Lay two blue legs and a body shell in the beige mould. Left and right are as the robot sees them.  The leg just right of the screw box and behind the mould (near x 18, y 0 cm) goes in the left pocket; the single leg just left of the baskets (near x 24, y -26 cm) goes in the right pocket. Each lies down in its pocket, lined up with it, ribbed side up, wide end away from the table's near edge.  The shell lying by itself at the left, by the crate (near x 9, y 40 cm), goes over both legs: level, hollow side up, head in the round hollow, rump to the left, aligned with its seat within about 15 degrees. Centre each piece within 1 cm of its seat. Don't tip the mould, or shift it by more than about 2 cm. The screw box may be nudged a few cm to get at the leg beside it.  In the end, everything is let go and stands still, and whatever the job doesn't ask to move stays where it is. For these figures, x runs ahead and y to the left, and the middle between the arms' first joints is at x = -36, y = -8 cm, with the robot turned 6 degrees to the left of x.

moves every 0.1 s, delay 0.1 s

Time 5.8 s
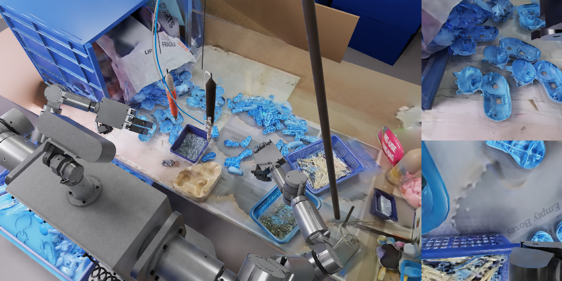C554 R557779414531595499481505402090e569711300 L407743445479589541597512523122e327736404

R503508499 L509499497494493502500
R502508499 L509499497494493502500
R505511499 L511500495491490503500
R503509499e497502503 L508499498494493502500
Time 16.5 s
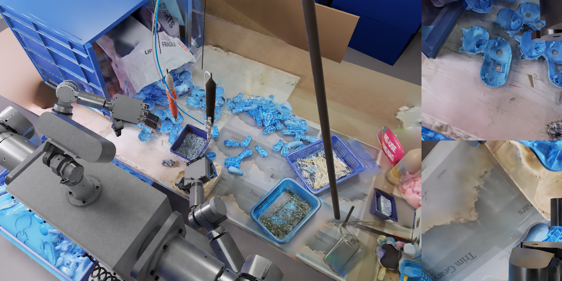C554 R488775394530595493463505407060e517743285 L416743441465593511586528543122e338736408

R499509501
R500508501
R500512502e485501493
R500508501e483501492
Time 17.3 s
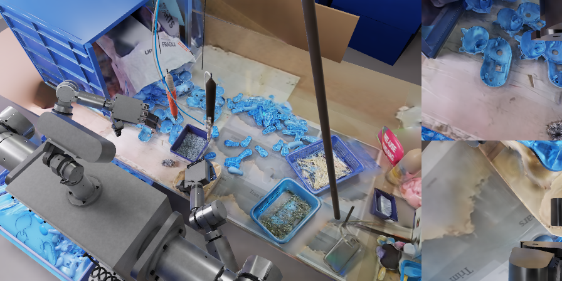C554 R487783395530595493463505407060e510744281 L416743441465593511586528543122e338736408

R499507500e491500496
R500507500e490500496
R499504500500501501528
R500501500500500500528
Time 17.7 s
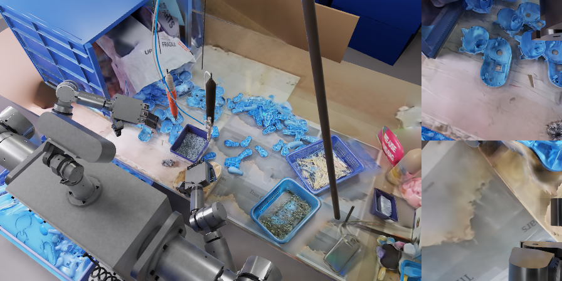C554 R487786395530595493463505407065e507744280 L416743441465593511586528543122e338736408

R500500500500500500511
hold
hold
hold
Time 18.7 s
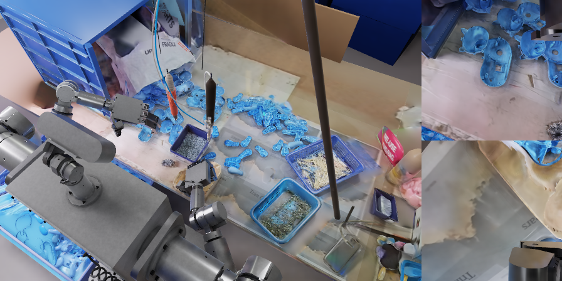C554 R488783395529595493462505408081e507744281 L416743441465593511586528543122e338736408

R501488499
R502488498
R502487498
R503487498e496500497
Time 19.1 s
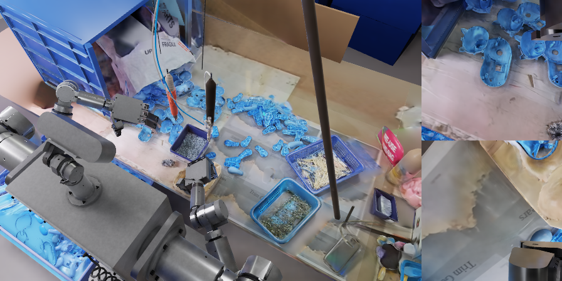C554 R488778395529595493462505408081e508744281 L416743441465593511586528543122e338736408

R503488497e495500496
R502489496
R503488497
R503488497
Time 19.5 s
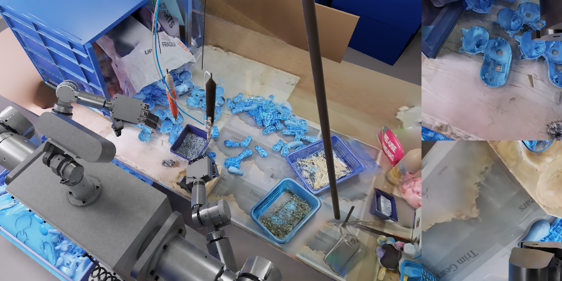C554 R490773394529595493462505408081e508744280 L416743441465593511586528543122e338736408

R502493498
Re496500498
Re495500498
hold
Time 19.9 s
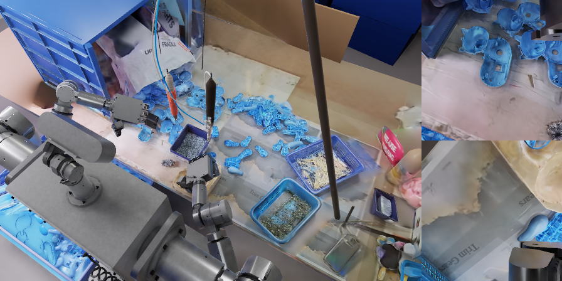C554 R490770393530595493463505407081e508744280 L416743441465593511586528543122e338736408

hold
hold
R513503499499501500500e508500499
R548508495497505500500e529501497
R589505491496511500500e554498495
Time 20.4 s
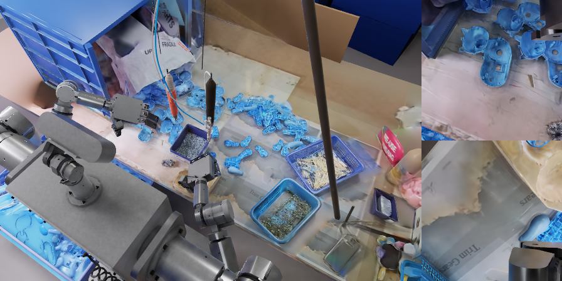C554 R494771393528595491461503408081e512744280 L416743441465593511586528543122e338736408

R616490489498514500500e569492494
R620470490502514499500e571485493
R600459491504512498500e560482494
R563467494503508498500e538485497
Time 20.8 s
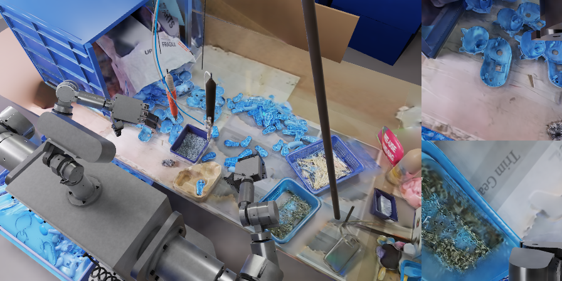C554 R541764389527595485444503418081e536741278 L416743441465593511586528543122e338736408

R524486497501503499500e515494499
R504497499
hold
hold
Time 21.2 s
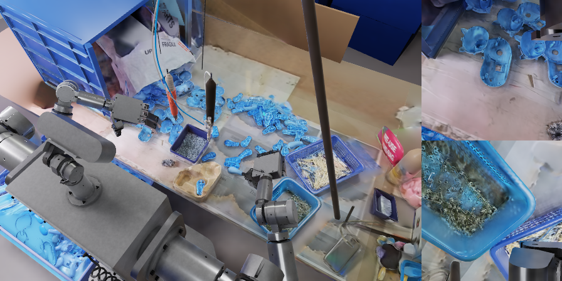C554 R552758388528595486440506421081e544737277 L416743441465593511586528543122e339736407

hold
L502500501499499500500e502500500
L508503504497496499500e507502496
L516507509495492497500e515504491
L524511511493489496500e522506486
L530516511491487496500e528506483
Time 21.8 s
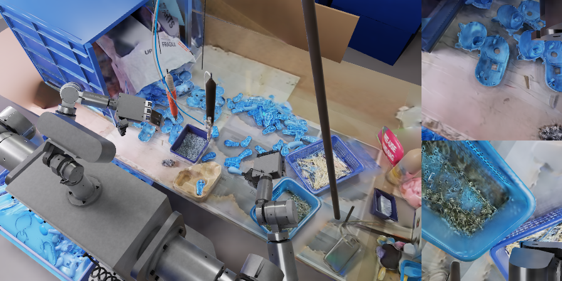C554 R552758388528595486440506421081e544737277 L420745444466594503583528549122e343737405

L536521510490486497500e533505481
L540525507490486499500e538502478
L543528501490487500500e541500476
L547529494491488501500e542496474
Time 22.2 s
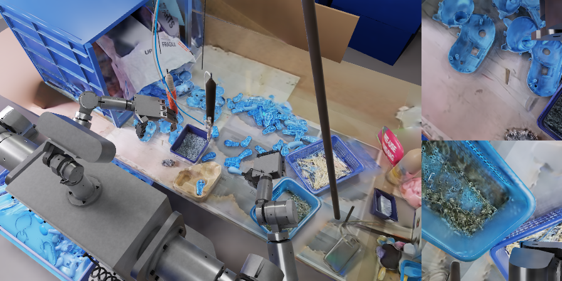C554 R552758388528595486440505421081e544737278 L436754448471594483572533561122e357739397

L549528487492490503500e542493474
L549524480494493504500e541489474
L549519475497496504500e538487475
L547514472499498504500e535485476
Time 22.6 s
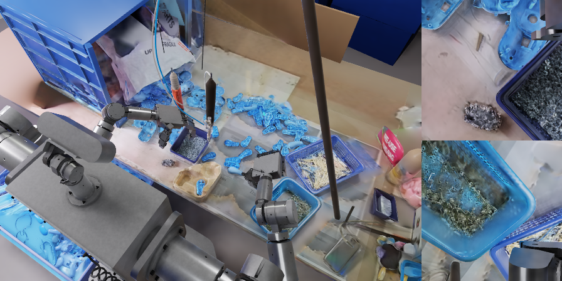C554 R552758388528595486440505421081e544737278 L456766442470590470562543566122e375735387

L544508471500500503500e531484478
L539502473502501503500e526484481
L532498477503501502500e521486485
L523496483502502501500e515489489
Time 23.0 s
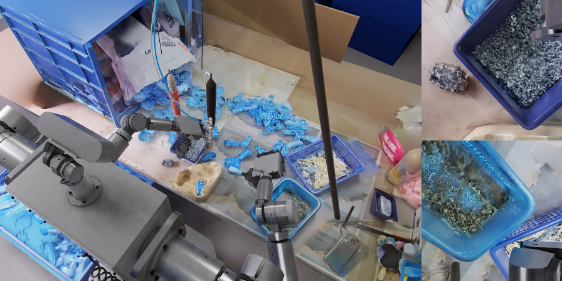C554 R552758388528595486440505421081e544737278 L473769431465589471560545566122e387729378

L513497490e509493494
L505499496e503497498
hold
hold
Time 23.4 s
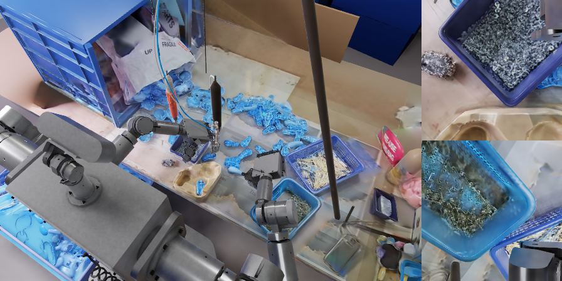C554 R552758388528595486440505421081e544737277 L479768427465589473561544566122e390727376

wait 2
L500506500
L500511500
L499513500
L499513501
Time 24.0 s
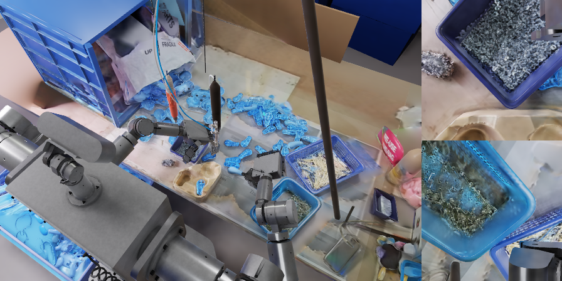C554 R552758388528595486440505421081e544737277 L479771427465589473561544566122e389727376

L499514501
L499513500
L499513500
L499514500
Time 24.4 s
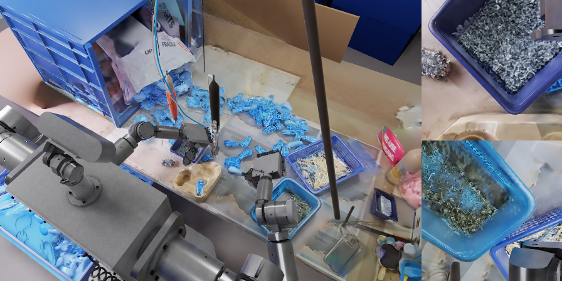C554 R552758388528595486440505421081e544737277 L478776428465589472561544566122e388729377

L499513499
L498512499
L499511499
L499510500
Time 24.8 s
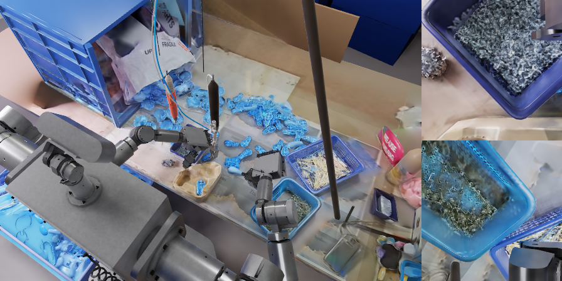C554 R552758388528595486440505421081e544737277 L477782427465589472561544566122e386730377

L500509500
L500508500
L504504503500498500500
L507501506501496500500
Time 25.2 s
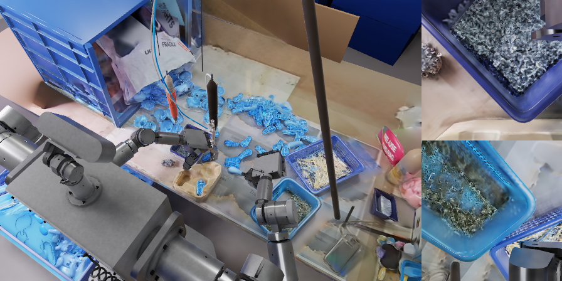C554 R552758388528595486440505421081e544737277 L478785427465589472561544566122e385730378

L509500507501496500500
L509500507500496500500
L509500507500496500500
L509500507500496500500
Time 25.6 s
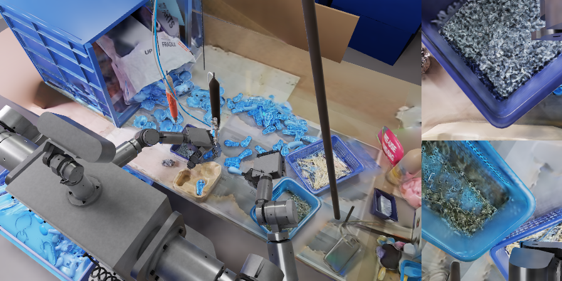C554 R552758388528595486440505421081e544737277 L482785430467590471557544570121e389728379

L509500507500496500500
L509500508500495500500
L505493505
L501487502
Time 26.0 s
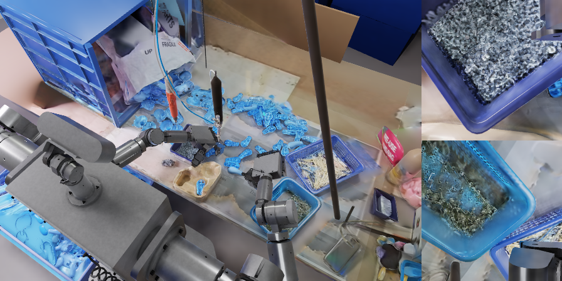C554 R552758388528595486440505421081e544737277 L485785433468590469552544573121e393725379

L500492500
L501492500500501500495
L502488501500500500495
L503486502500500500487
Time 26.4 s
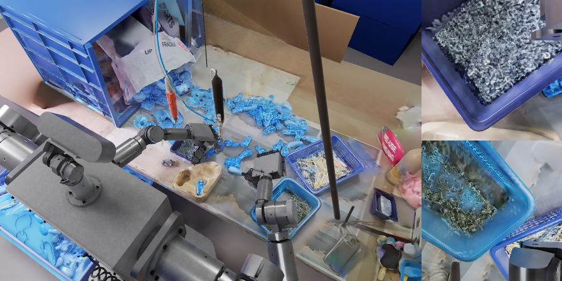C554 R552758388528595486440505421081e544737277 L485781433468590469552544573118e394723378

L504486503500500500490
L503492502
L503492502500500500491e500499507
L504489503500500500491e501499509
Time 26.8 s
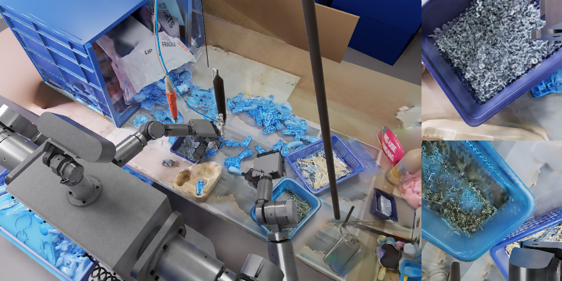C554 R552758388528595486440505421081e544737277 L487776434469590468552544573100e396721378

L502492503
L503492502500500500491
L504489503500500500490
L503491502
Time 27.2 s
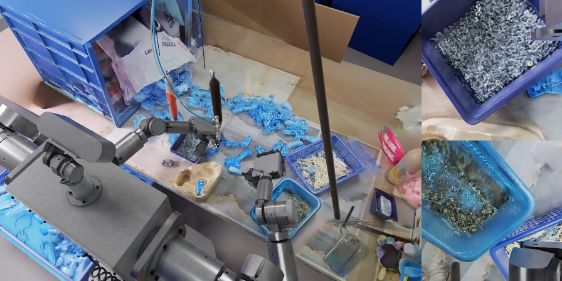C554 R552758388528595486440505421081e544737277 L488773435468589468552544573083e397721380

L501497501
Le498502504
hold
hold
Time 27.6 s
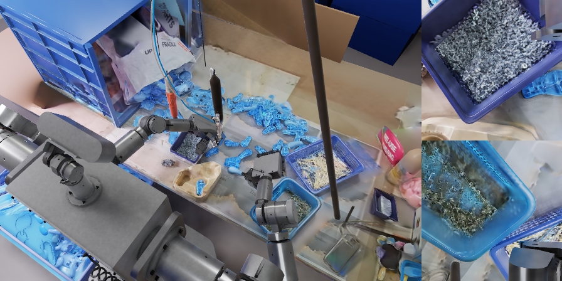C554 R552758388528595486440505421081e544737277 L488771436469590468552544574080e397720381

hold
hold
hold
L501500500500501500500e500500501
L504499499502503499500e499501501
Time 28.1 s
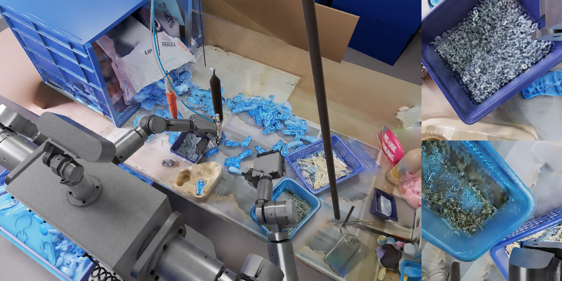C554 R552758388528595486440505421081e544737277 L488771436469590469552544573080e397720381

L507498498503504497500e497502501
L510497498504506496500e496503503
L512497498505507495500e496503504
L513496499507507494500e495504504
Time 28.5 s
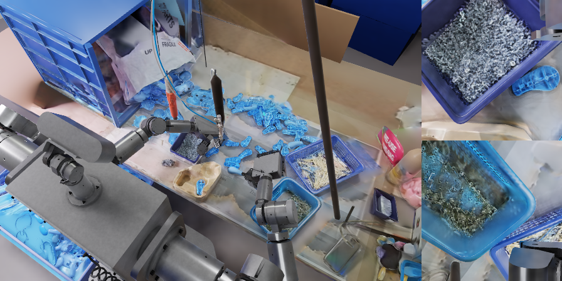C554 R552758388528595486440505421081e544737277 L491770435470592476559538571081e396721382

L513497500507507494500e494505505
L511498503507506494500e494505506
L509499505507505494500e493505505
L506501506507503495500e493505505
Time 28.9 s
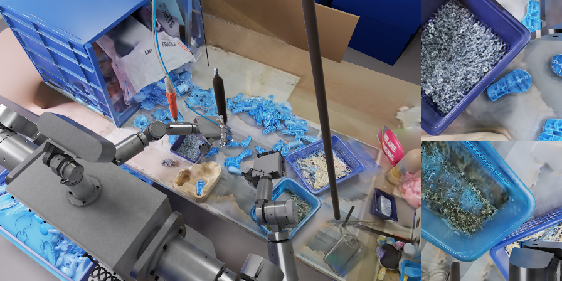C554 R552758388528595486440505421081e544737277 L496769436476597490569524568081e394723384

L503504508506502496500e492505505
L500506510506501497500e493505506
L497508511505499498500e493505505
L494510512505499499500e493504504
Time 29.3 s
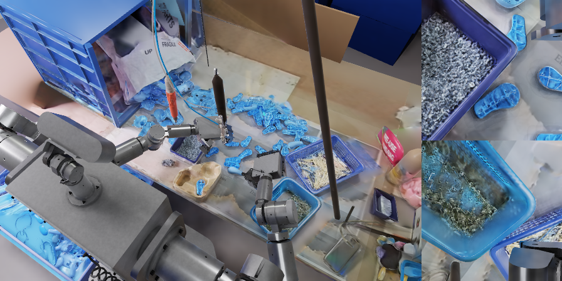C554 R552758388528595486440505421081e544737277 L497771440481598501572514568081e391725386

L493511511504499500500e494504504
L494510509502498500500e495503503
L495507507502498501500e497502503
L497504504e498501501
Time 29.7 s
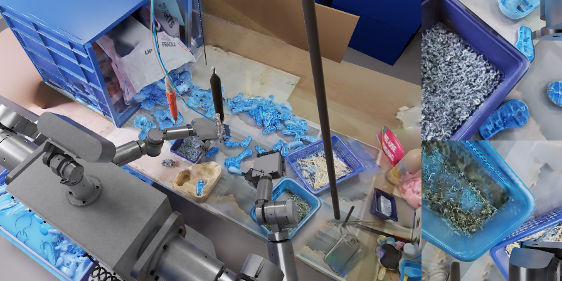C554 R552758388528595486440505421081e544737277 L495775444480598506571510570081e389726387

L498502502e499501500
hold
hold
hold
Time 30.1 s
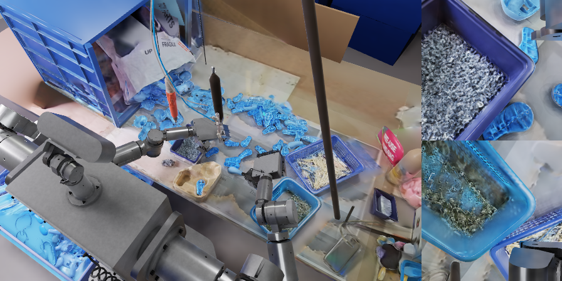C554 R552758388528595486440505421081e544737277 L494776445480598507570510571081e388726388

hold
L503505500
L505511500501500501500
L504508499
L505507498500499500500
L505511500
